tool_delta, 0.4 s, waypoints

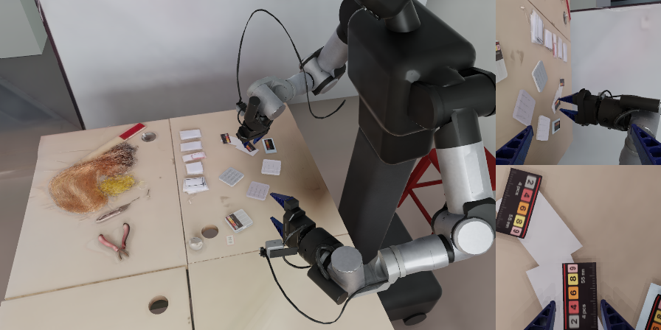R 5 992 1115, -22 91 36, 86 0 52, 39. L 67 840 683, -60 16 78, -4 -98 17, 84. Camera 1014, 0 70 71, 100 0 0

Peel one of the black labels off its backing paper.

R496500510500500500499 L500500500500500500501
